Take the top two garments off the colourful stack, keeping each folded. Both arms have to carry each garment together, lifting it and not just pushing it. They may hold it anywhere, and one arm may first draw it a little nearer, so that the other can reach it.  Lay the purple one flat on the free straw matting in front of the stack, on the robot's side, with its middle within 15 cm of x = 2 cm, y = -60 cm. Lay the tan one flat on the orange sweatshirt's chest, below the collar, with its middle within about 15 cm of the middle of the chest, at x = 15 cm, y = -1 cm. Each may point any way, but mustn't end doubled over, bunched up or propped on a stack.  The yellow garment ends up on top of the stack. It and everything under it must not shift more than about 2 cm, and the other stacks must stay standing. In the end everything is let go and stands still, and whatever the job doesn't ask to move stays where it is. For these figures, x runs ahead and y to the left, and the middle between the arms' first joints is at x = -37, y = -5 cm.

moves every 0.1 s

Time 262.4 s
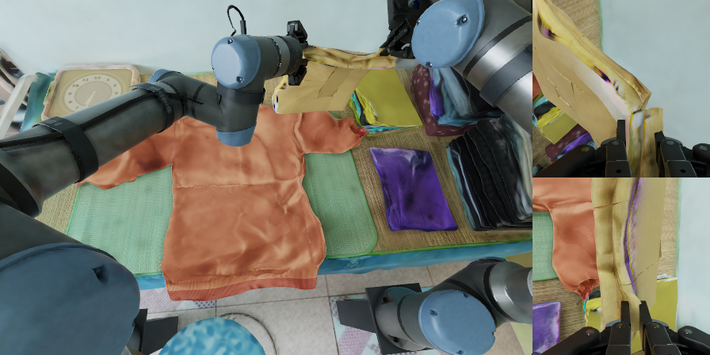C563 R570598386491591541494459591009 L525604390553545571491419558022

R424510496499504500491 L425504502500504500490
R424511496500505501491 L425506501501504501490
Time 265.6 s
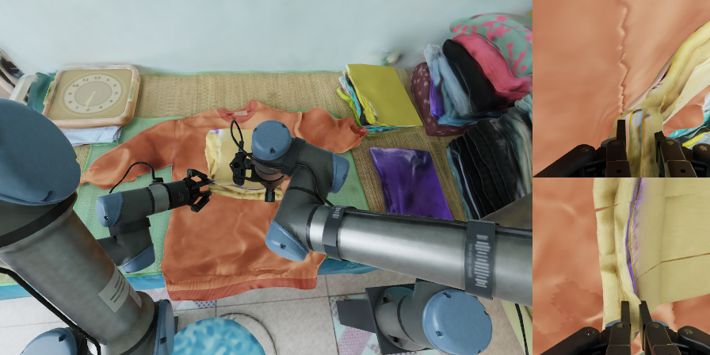C563 R507674325506599512505487599009 L464685333567557548493440580022

hold
hold
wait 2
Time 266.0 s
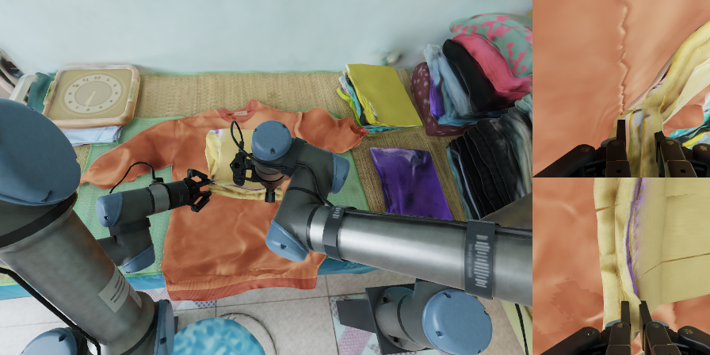C563 R507674325506599512505488599009 L464685333567557548493440580022

L500499500500500500514
L499498500
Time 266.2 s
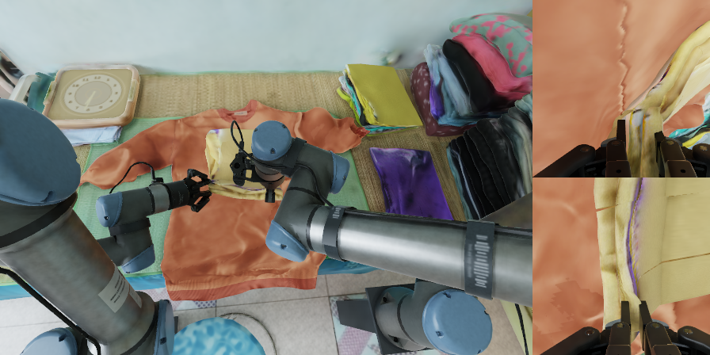C563 R507674325506599512505488599009 L464685333567557548493440580026

R500502500 L497496499500500500526
R500503500 L496495499500500500518
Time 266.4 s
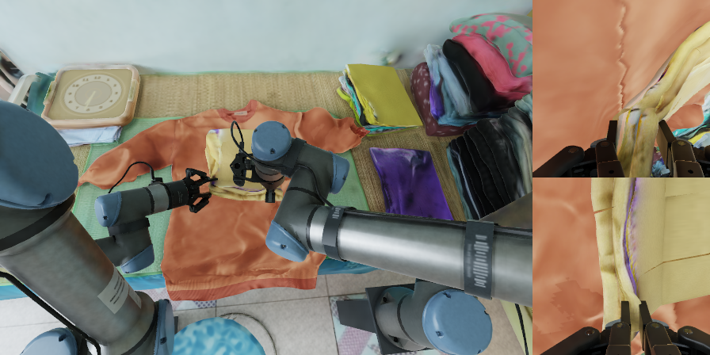C563 R507675325506599512505488599009 L464684333567557548494440580041

R500511497 L486492493500500499513
R500518493 L476490487
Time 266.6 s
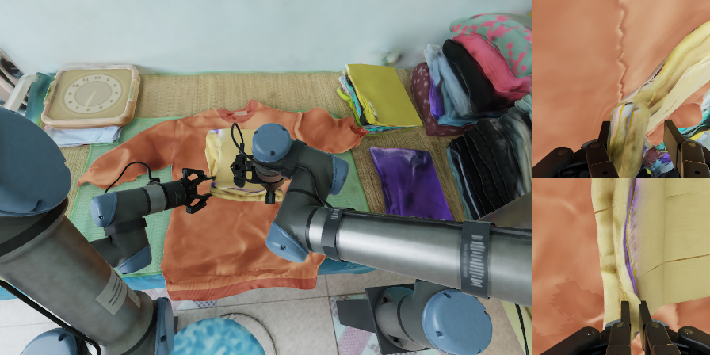C563 R507677324506599512505488599009 L461683331567557548493440580048

R500524490 L465486482
R500524489 L462484481
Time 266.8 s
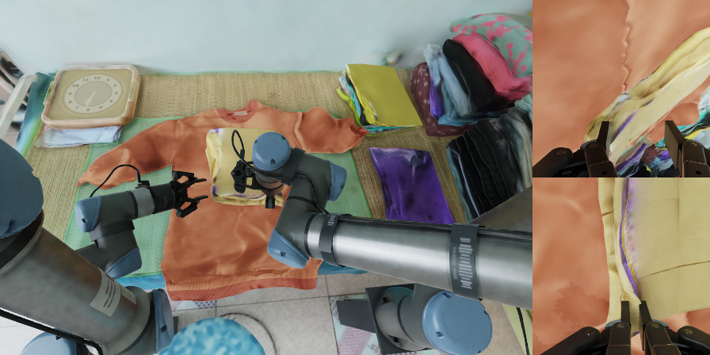C563 R507681322506599512505488599009 L454680328567557548493441580049

R499515493500500500514 L465481487
R499506496500500500508 L471478494
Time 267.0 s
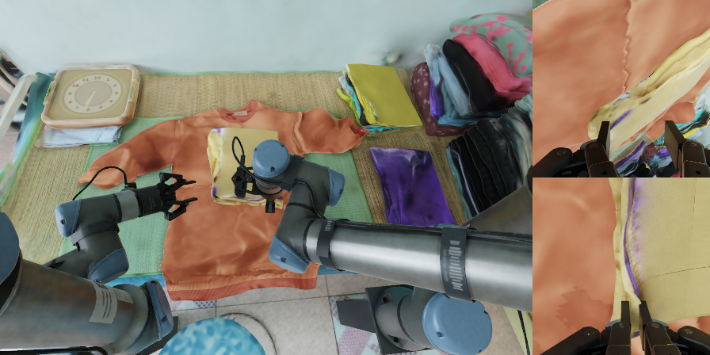C563 R507684321506599512505488599013 L448677325567556548493441580049

R499498499500500500528 L476474500500500500506
R500497499500500500519 L476469502501500500506
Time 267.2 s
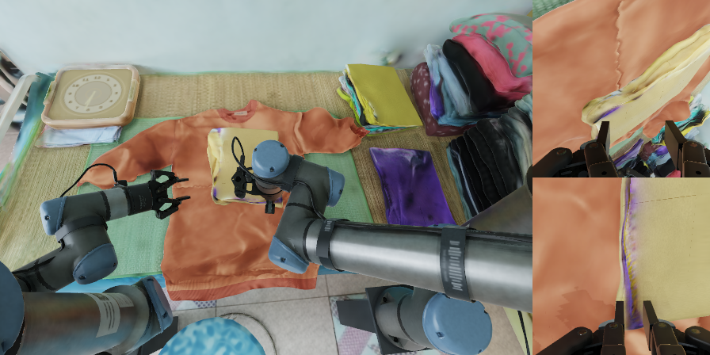C563 R507684321506599512505488599024 L444672325567556548493441580052

R507484499500500501523 L478464505501500500508
R513473499500500501511 L480460507
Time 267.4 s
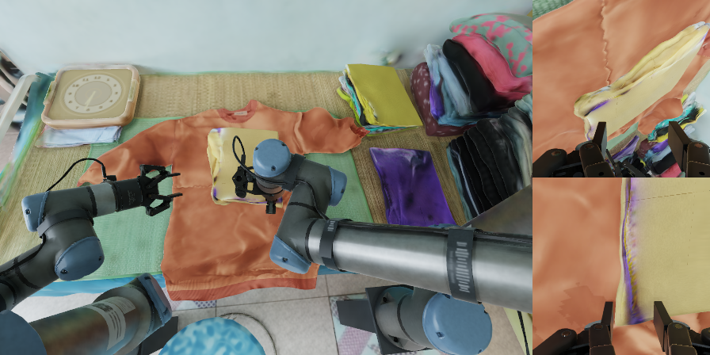C563 R508683321506599512505488599036 L440667325567556548493440580055

R525453498500500501508 L483456511500500501505
R531443498 L484455513
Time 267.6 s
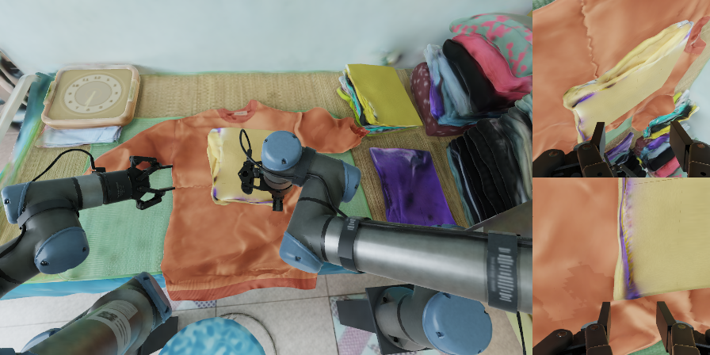C563 R514673320506599511505488599043 L437657328567557548493440580058

R537432498501500501507 L489466511
R538431499 L494479507
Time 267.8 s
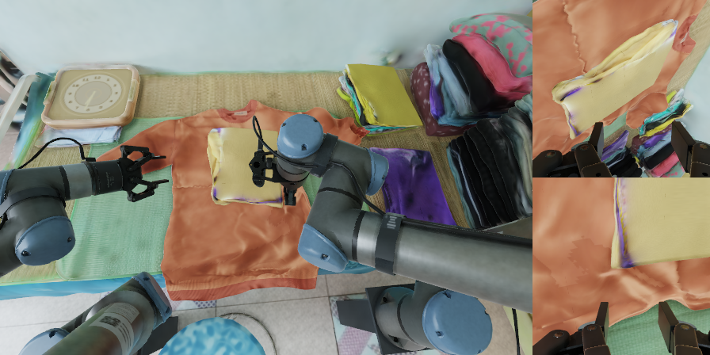C563 R521661320506599512505488599046 L435651330567557548494440580060

R534438499501500500506 L498492503
R528447500 L499496502
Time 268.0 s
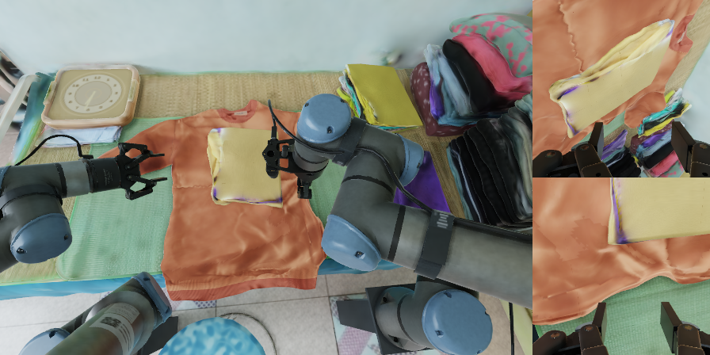C563 R527649319506599512505488599049 L434650330567557548494440580060

R515471500
R506487501
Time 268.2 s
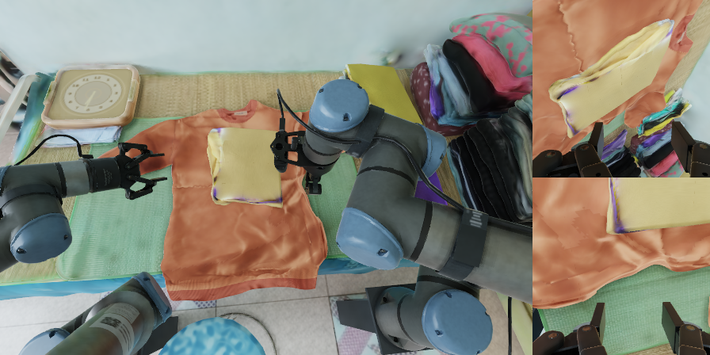C563 R530644319506599512505488599050 L434650330567557548494440580060

hold
hold
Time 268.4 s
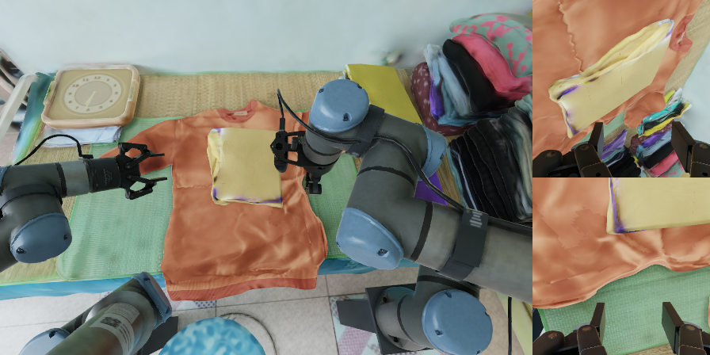C563 R530644319506599512505488599050 L434649330567557548494440580060

hold
hold
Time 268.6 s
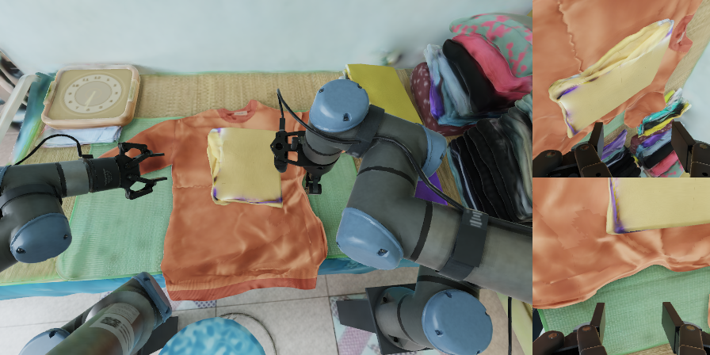C563 R530644320506599512505487599050 L434649330567557548494440580060

hold
hold
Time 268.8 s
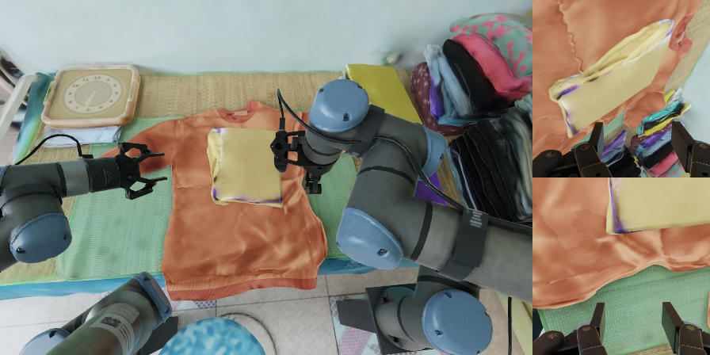C563 R530644320506599512505487599050 L434649330567557548494440580060

hold
hold
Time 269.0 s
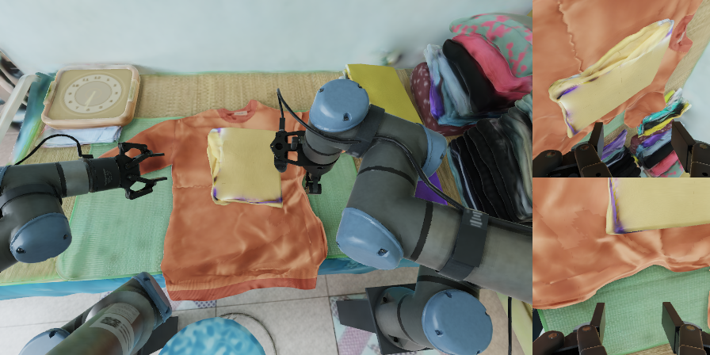C563 R530644320506599512505487599050 L434649330567557548494440580060

hold
hold
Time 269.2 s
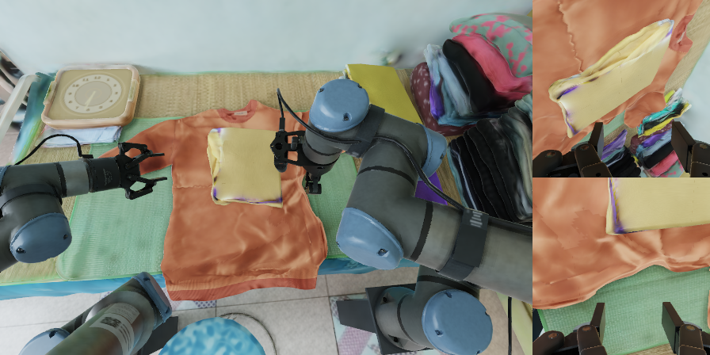C563 R530644320506599512505487599050 L434649330567557548494440580060

hold
hold
